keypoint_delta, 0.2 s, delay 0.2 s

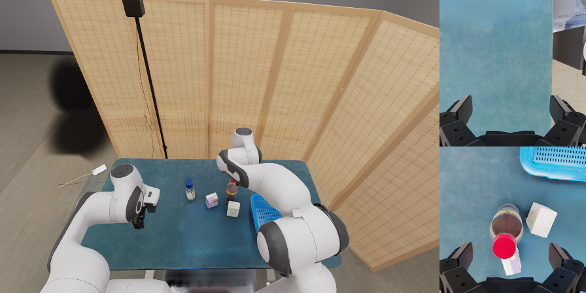R 118 888 627, -1 100 -1, 14 -1 -99, 85. L -293 857 391, 0 100 0, -4 0 -100, 85. Camera 1155, 3 72 69, 100 -3 0

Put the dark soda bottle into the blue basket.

R490514508502499497502500506 L500500500
